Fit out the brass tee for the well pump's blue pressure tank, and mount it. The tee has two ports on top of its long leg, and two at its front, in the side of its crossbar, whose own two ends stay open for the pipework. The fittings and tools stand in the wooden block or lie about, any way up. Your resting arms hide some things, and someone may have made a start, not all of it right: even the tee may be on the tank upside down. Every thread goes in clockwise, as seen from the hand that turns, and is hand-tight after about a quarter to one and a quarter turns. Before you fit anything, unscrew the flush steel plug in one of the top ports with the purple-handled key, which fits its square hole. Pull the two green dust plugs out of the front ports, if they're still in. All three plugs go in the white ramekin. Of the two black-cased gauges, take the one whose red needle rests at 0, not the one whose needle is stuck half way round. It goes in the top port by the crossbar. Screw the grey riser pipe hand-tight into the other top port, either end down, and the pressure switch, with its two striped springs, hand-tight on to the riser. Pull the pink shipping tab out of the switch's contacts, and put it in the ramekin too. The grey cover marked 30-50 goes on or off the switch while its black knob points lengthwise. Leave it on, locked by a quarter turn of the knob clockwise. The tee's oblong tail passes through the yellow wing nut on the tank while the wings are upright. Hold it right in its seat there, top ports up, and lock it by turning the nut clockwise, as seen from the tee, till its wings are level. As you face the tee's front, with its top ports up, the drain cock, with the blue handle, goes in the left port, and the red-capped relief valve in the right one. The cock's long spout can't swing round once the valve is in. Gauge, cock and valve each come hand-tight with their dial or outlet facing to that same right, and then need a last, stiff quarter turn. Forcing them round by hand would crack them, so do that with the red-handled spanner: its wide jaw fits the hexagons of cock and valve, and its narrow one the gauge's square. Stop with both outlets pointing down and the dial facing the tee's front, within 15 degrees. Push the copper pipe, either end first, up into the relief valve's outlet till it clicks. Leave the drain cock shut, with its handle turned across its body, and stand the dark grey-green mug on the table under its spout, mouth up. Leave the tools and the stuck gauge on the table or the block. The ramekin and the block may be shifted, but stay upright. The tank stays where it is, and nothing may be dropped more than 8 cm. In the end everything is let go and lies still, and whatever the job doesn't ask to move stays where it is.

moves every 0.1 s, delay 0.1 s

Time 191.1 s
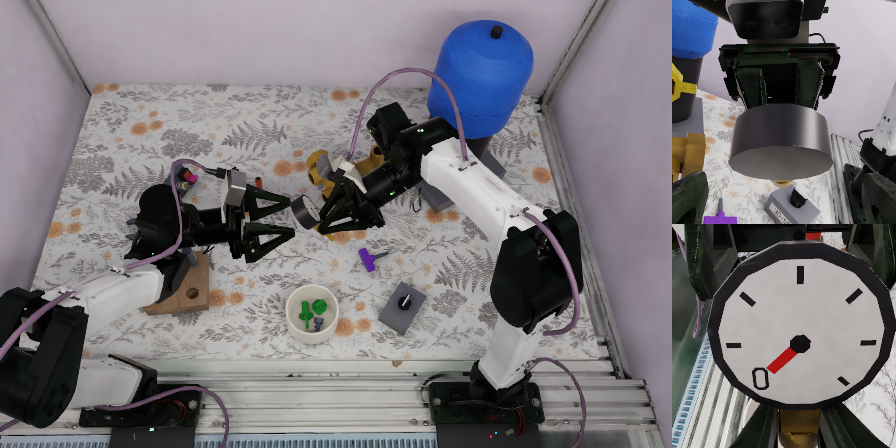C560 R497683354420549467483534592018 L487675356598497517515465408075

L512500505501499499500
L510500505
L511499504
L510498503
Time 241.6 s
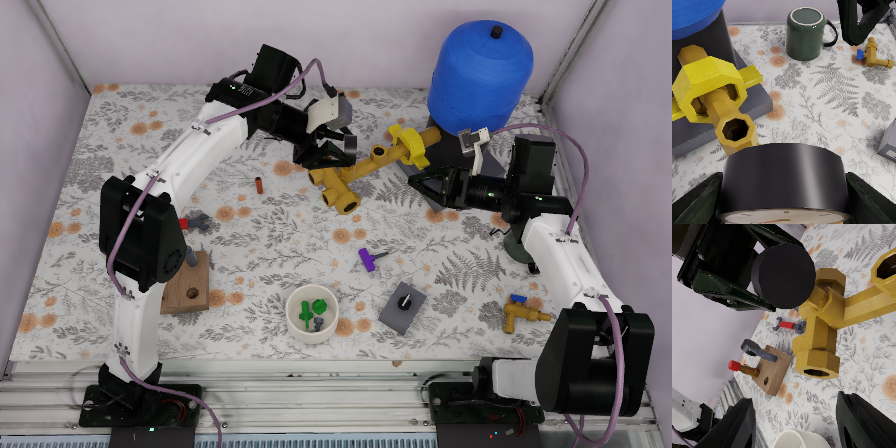C560 R537677374411527537543576549038 L512678392586550496496498400054

L496508493497513500490
L497507494500509499490
L499506498501506499490
L500505502501505498490
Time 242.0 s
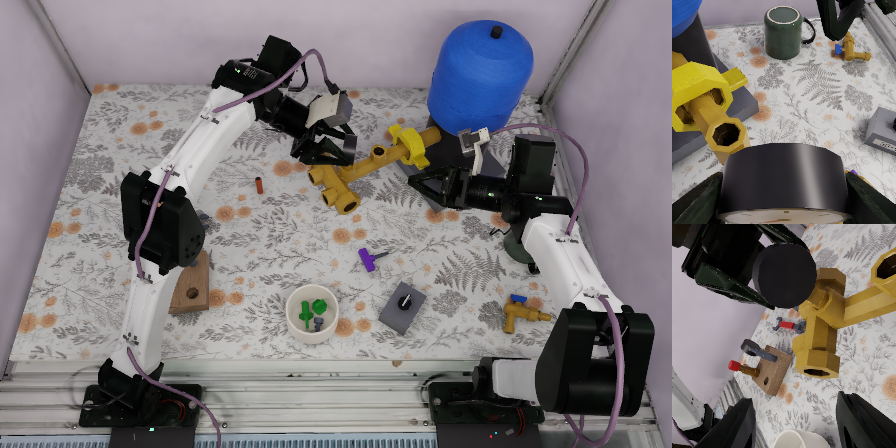C560 R537677374411527537543576549038 L512678392585550486485498401054

L500505502501504498490
L500504502501504498490
L500505502501503498490
L500505502501503498490
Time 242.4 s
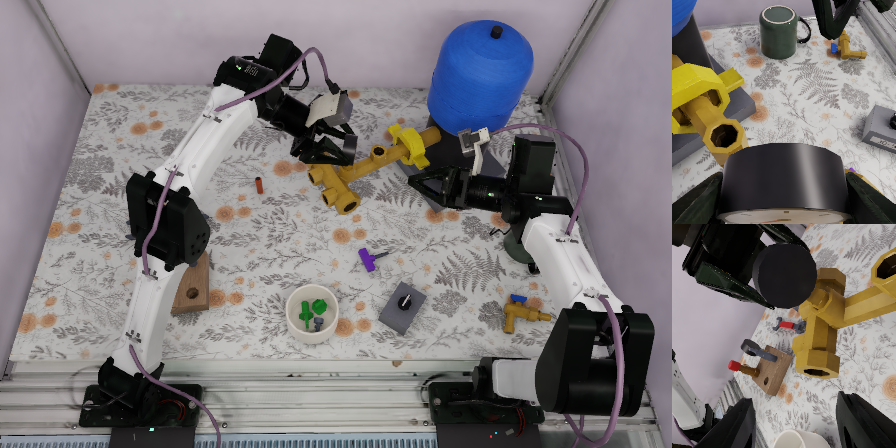C560 R537677374411527537543576549038 L512678392585550484483498401054

L500505502501502498490
L500505502501502498490
L501504502
L501505502
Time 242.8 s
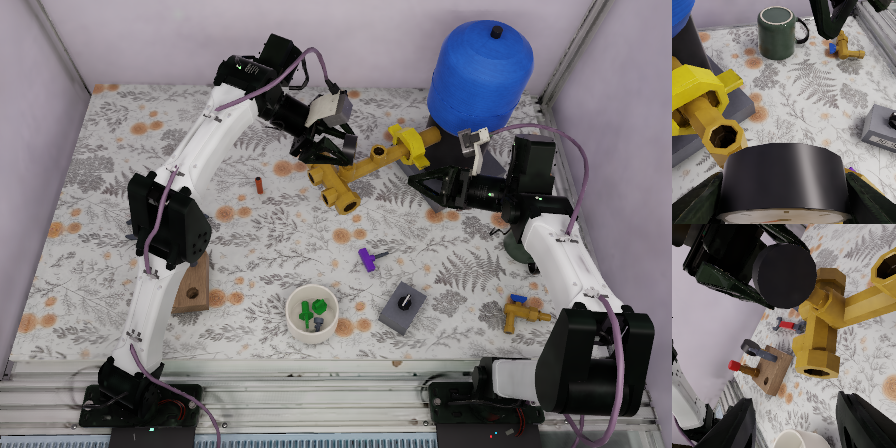C560 R537677374411527537543576549038 L512678392585550483482498402054

L501504502
L501504502
L501504502
L502504502
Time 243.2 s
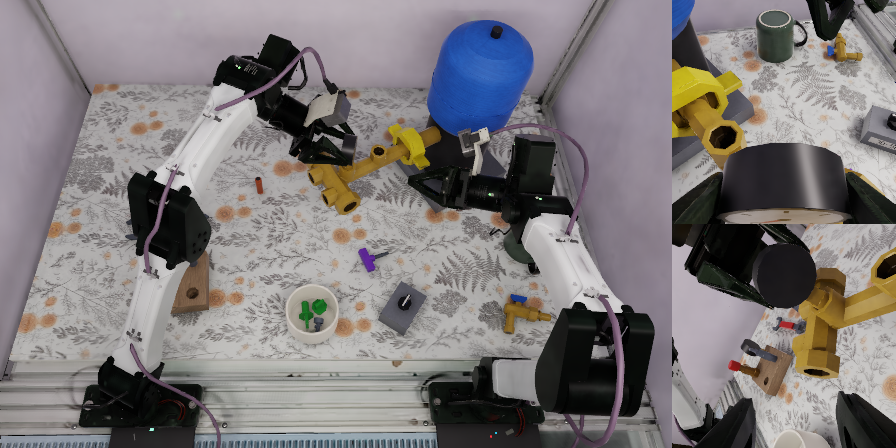C560 R537677374411527537543576549038 L511678392586548482481498402054

L502504502
L501504502
L501502501
L500500499
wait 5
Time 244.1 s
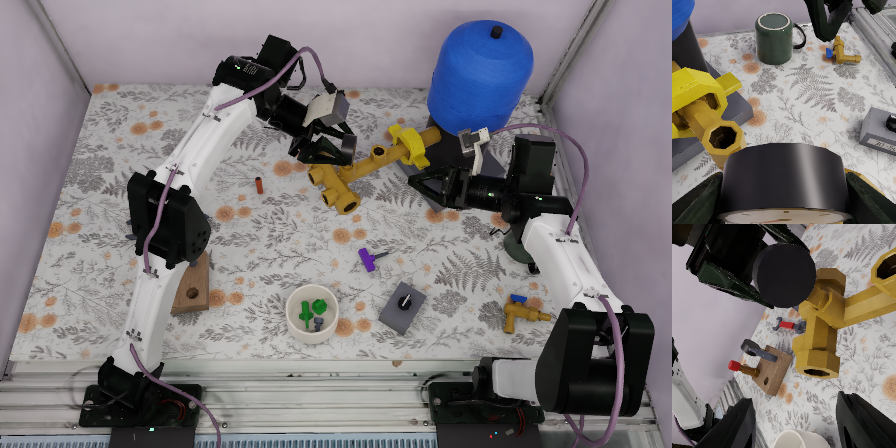C560 R537677374411527537543576549038 L511678392586547482481498402054

hold
L499500500501499501523
L499500500501499501523
L500500500501499502522
L500489497
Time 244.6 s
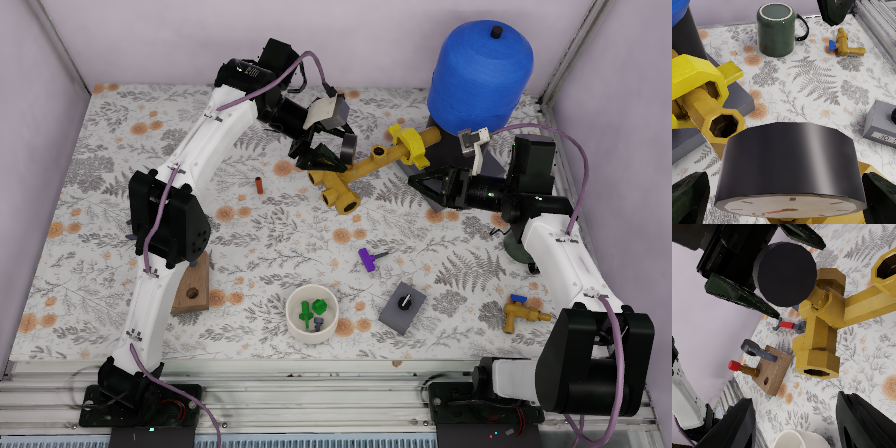C560 R537677374411527537543576549038 L511683394585550482481497402074

L501480495
L500478495501500496500
L500481494500501497500
L493484494499501497500
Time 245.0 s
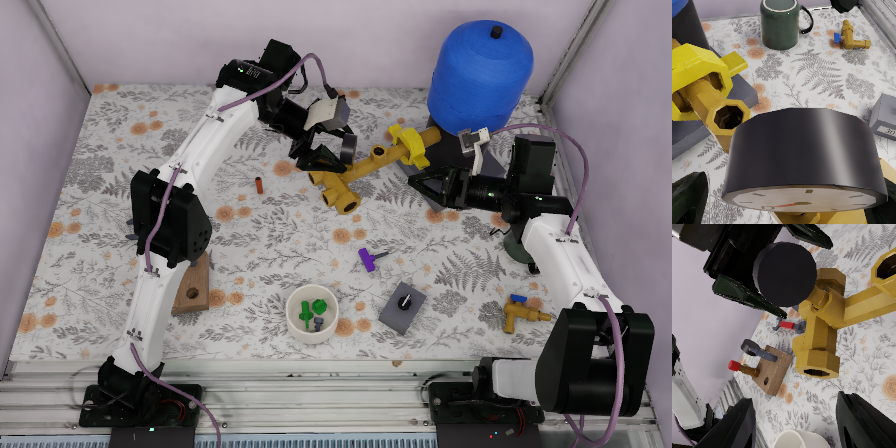C560 R537677374411527537543576549038 L511683394584551484482498402075

L488485493499502497500
L483489502501500497500
L480488510504498496500
L481482520506493495500
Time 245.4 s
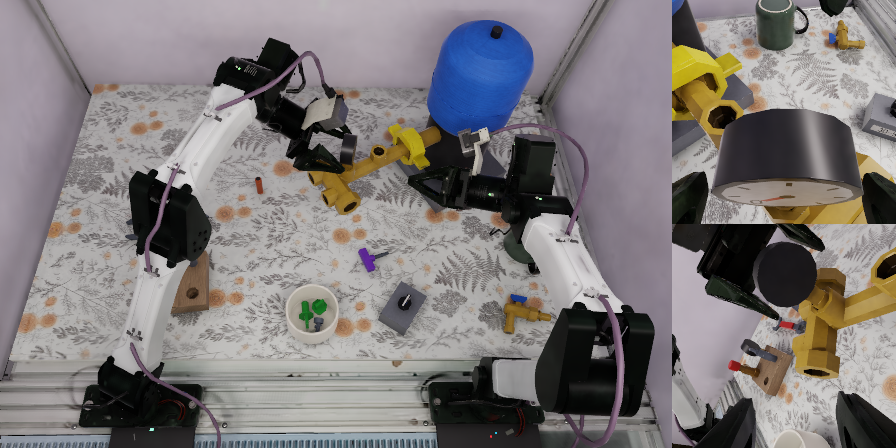C560 R537677374411527537543576549038 L509682394584551483482498402075

L483478523507489495500
L491474514506484496500
L498471505504480497500
L500471499503475498468
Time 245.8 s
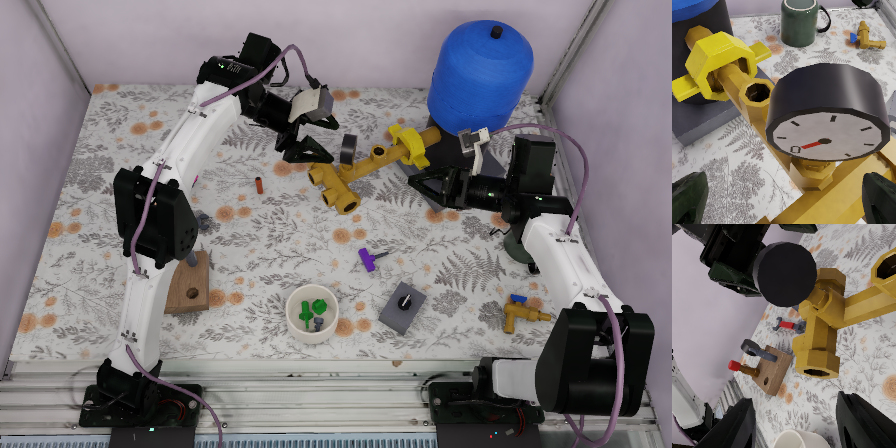C560 R537677374411527537543576549038 L504681398586550492492499400075

L501470500504472498468
L504476500503470498479
L505481502502469498500
L504486505502468498500
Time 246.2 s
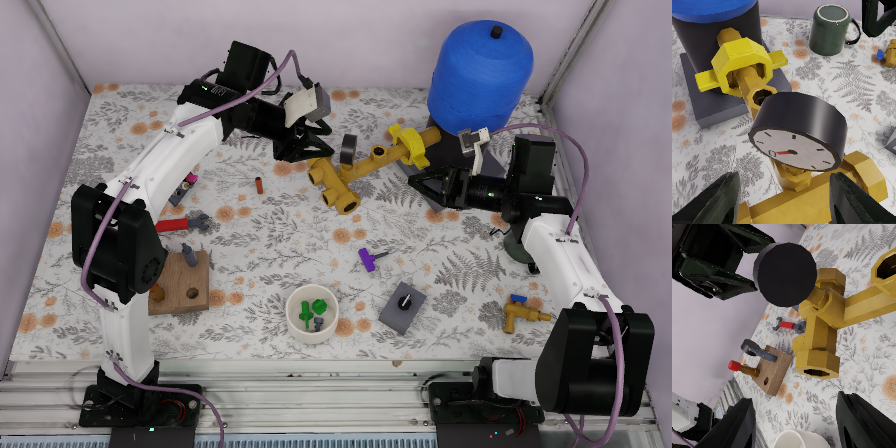C560 R537677374411527537543576549038 L502674393585551511514498401044

L502487507502467498500
L500488507502466498500
L499487507503466498500
L497487506503466498500
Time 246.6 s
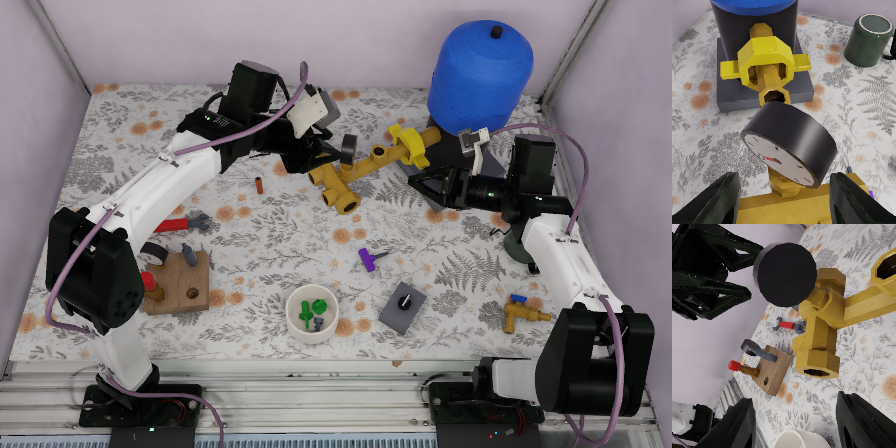C560 R537677374411527537543576549038 L504673391578554532539497408044

L496488506503466498500
L495491506503465498500
L494493505504465498500
L493494504504465498500
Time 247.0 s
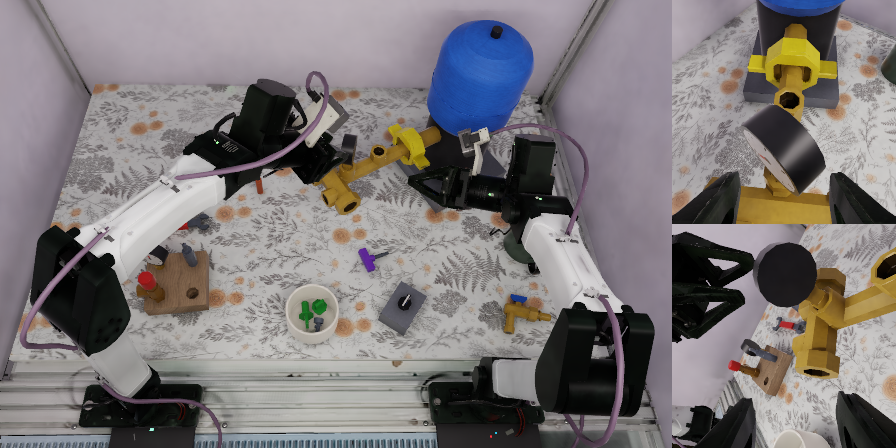C560 R537677374411527537543576549038 L505672388566555551562498421044

L491494504504465498500
L490494504504464498500
L489495503504464498500
L489498501504465498500
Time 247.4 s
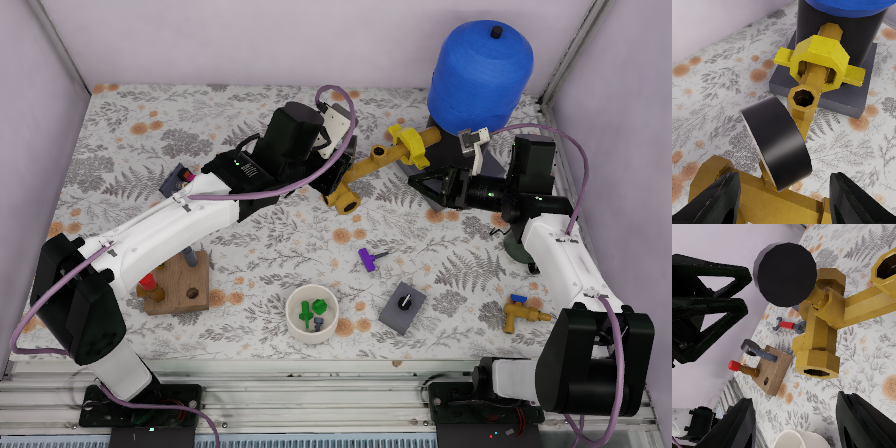C560 R537677374411527537543576549038 L506672386550556566580500440044

L489500500504465499500
L491501501504468499500
L494501502504472499500
L496502505504476499500
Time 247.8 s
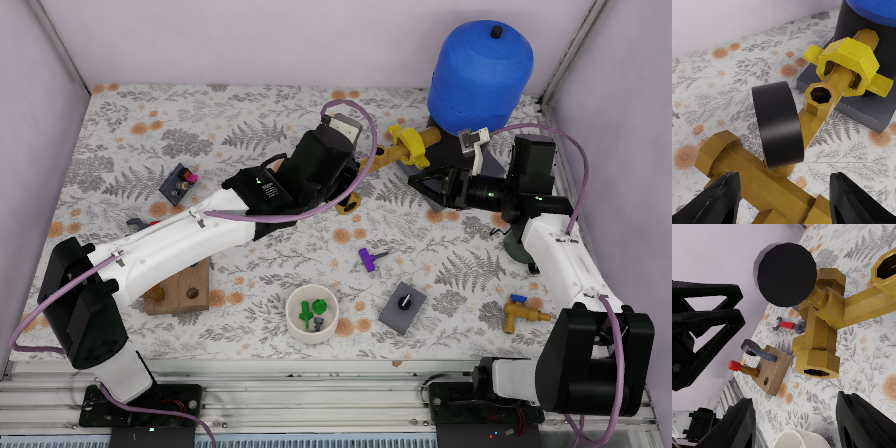C560 R537677374411527537543576549038 L506672382532555577592501461044

L497503506504481500500
L499502505504485500500
L502500505504488499500
L503500504504490499500
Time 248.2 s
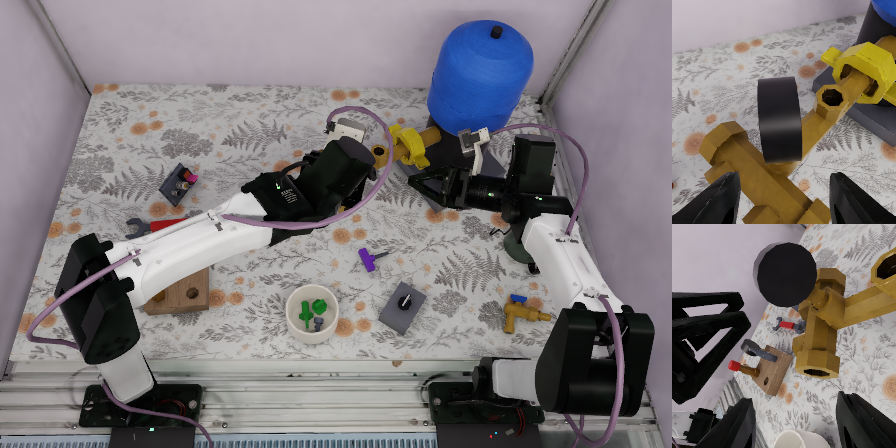C560 R537677374411527537543576549038 L507673382522555581596501473044

L502499504504492499500
L500500505504493500500
L499500505503494500500
L499500506503494500500
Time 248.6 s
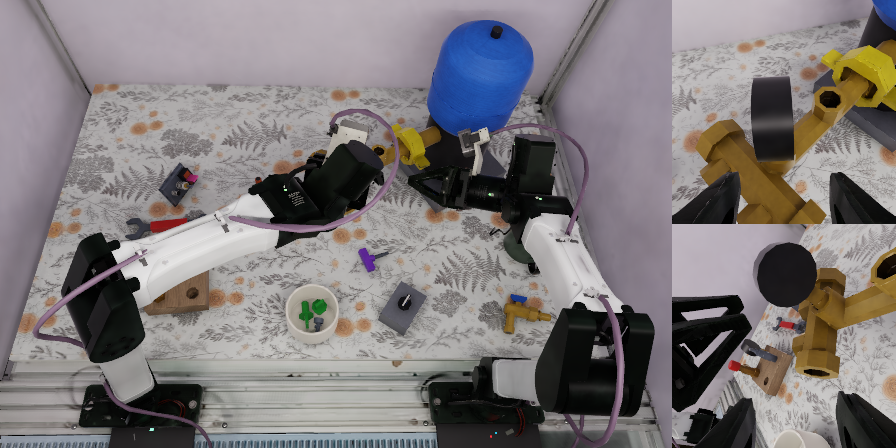C560 R537677374411527537543576549038 L508673381520554582597501476044

L499500506503495500500
L499500506503495500500
L500500505503496500500
L500498504503497500500
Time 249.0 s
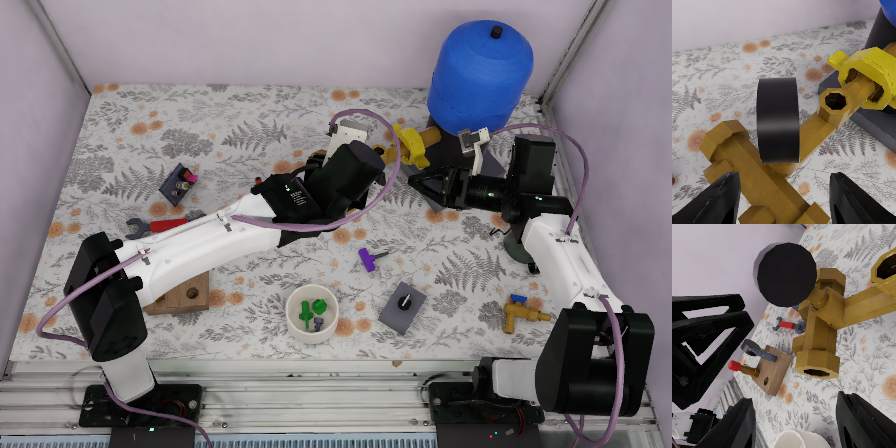C560 R537677374411527537543576549038 L507674382517554583598502479044

L501496502503498499500
L501495502
L502496501
L501498501
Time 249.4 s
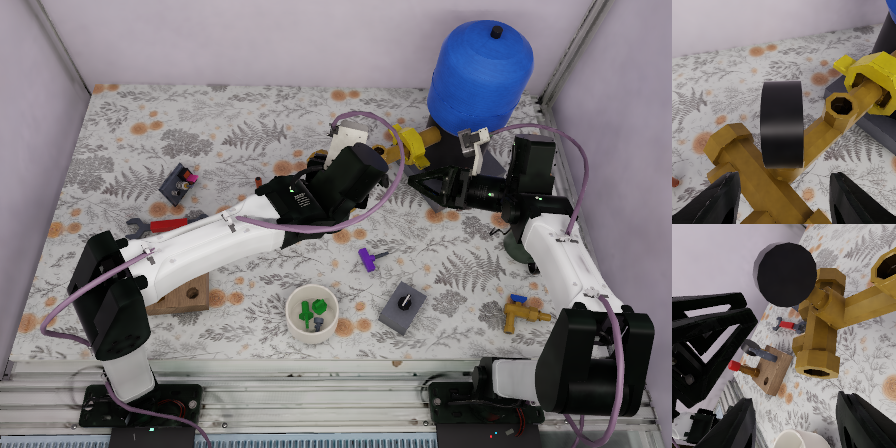C560 R537677374411527537543576549038 L507674382515552584598503481044

hold
hold
hold
hold
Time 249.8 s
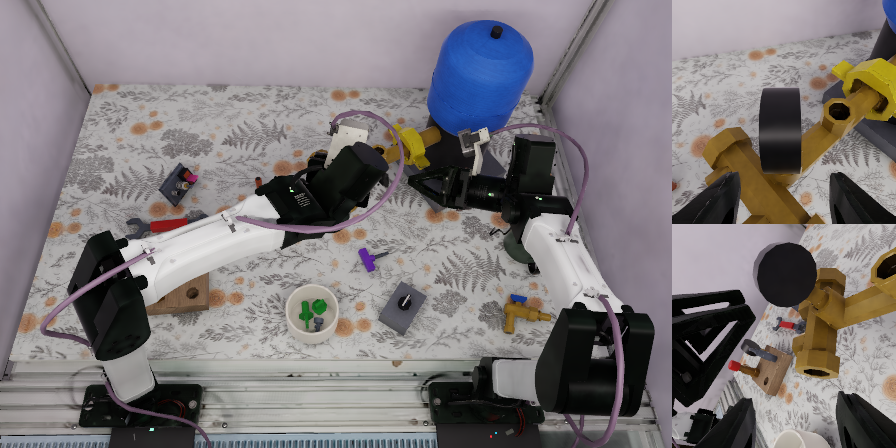C560 R537677374411527537543576549038 L508673383515551585598502482044

L501500504500501498500
L501500509501502496500
L501503513501502496500
L502508514500503497500
L500515515
L500520515497502502500
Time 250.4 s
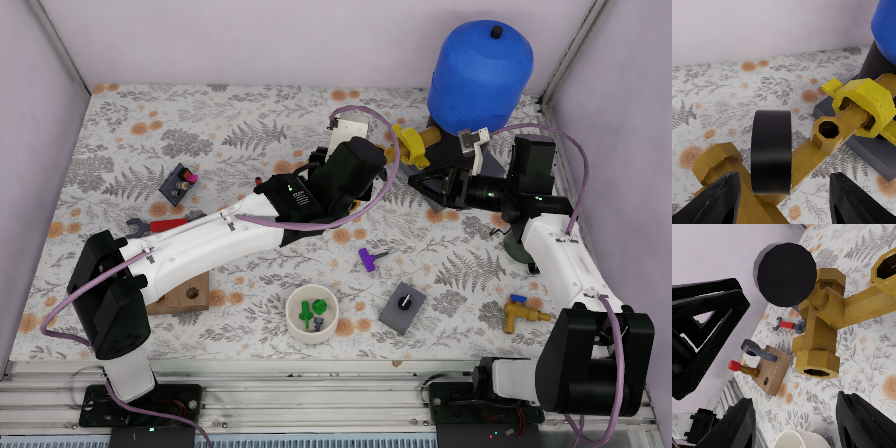C560 R537677374411527537543576549038 L509670385518547586598496481044

L501523511496502504500
L501523510496502504500
L500518509497502503500
L500513510498502502500
